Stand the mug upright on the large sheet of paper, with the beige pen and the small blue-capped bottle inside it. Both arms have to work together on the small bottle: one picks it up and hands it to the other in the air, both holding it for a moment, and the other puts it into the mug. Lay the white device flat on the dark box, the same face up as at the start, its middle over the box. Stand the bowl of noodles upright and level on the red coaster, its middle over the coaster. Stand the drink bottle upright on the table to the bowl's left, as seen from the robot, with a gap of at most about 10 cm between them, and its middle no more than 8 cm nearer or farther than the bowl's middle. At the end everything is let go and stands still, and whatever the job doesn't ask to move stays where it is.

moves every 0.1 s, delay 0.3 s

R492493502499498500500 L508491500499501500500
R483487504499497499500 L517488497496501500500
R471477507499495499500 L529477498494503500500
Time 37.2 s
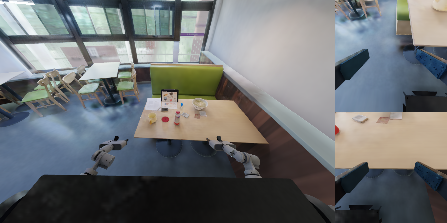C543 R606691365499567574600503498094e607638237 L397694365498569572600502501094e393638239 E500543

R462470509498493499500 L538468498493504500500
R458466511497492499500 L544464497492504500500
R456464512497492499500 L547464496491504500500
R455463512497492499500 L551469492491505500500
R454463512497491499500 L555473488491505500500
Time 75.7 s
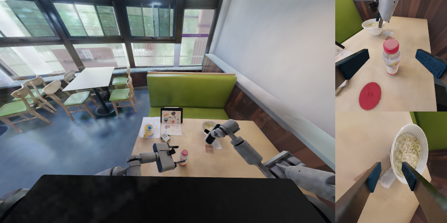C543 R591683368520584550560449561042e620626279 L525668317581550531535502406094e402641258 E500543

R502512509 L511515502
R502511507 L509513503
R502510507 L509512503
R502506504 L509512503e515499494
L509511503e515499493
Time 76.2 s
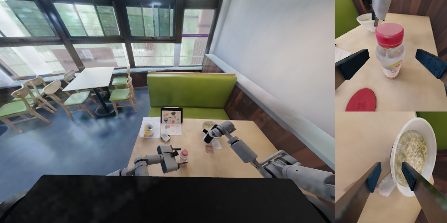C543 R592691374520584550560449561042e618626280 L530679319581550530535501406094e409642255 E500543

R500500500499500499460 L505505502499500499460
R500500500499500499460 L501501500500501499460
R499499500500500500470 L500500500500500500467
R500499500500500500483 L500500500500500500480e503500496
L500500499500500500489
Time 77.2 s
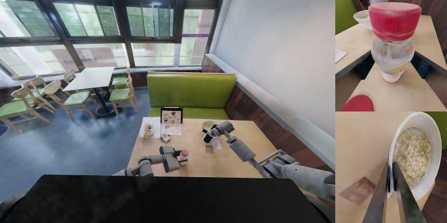C543 R592693375521584550560449561004e617626281 L533683321582549530535500406061e414642254 E500543

R500478501 L501478501
R500479501 L500480501
R500488501 L500488500
R500496501 L500496500
hold
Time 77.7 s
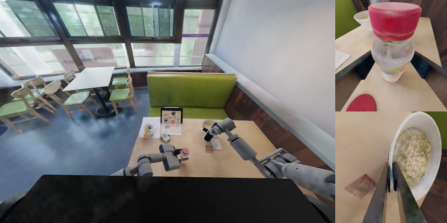C543 R591685374521585549560449562004e618625282 L533675321581550531535500406061e414642253 E500543

hold
hold
R489498499499495500497 L489500502
R477497497498491500497 L479500504500502500490
R463496495496485500497 L464502507500503501490
R453495494495480500497 L452501510500503500490e456498510
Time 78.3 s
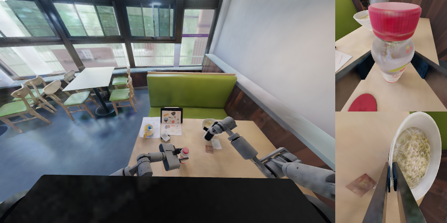C543 R590684374520585549558449564004e617624283 L532673321582549530534501406061e410641254 E500543

R449495492495479501497 L445502510500503500490e449495509
R449495490495479501497 L442502510500503500490
R450495487496478501497 L441502511500504501490
R451496484496478501497 L441502511500504501490
R454498478497478501497 L441501512500504500490e447476512
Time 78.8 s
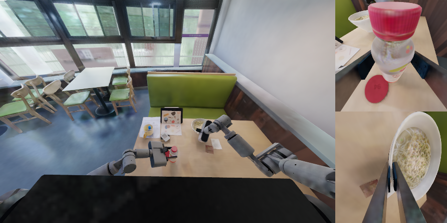C543 R565682369501589545528457586004e614622287 L504675324583550524528500404061e385637260 E500543

R455498474498478501497 L440501512500503500490e451473509
R457499471499478502497 L441500511499503500490
R457499471499478502497 L441501511499503501490
R460501468500479503497 L448502511499502500490
R461501466502479503497e499508490 L456502509499502500490
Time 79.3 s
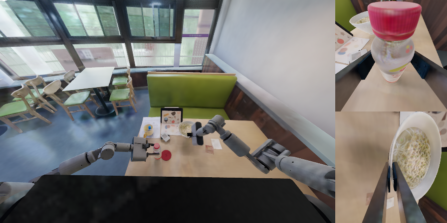C543 R543681358483591538494461592004e611621288 L476675329585550518520501402061e362627266 E500543

R466502462503478503497 L475510505
R470502458503478504497 L490518502
R473503456503479504497 L498515500
R475504455503479504497 L500510500
R478505457503480504497 L501505500500500499534
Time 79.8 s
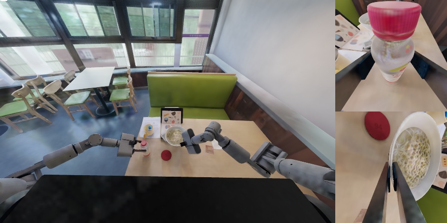C543 R523682336463588529457456579004e613624284 L457680333585551516517501402061e351619267 E500543

R480506461503482503497 L500501500500500500534e504504497
R488514476502489502497 L500500500500500500524
R494520489501496501497 L501500500500500500511
R498517496
R499512498
